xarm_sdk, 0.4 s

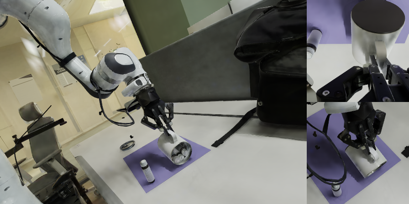R 493 -150 116, -6 -41 -91, 98 -20 2, 15. Camera 174 -697 364, 48 85 -20, 76 -52 -38
arm.set_servo_cartesian([492.8, -150.0, 115.6, 178.6, 24.4, 77.8])
arm.set_gripper_position(143)

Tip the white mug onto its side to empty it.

arm.set_servo_cartesian([479.1, -143.1, 125.9, 180.0, 15.0, 79.0])
arm.set_gripper_position(0)
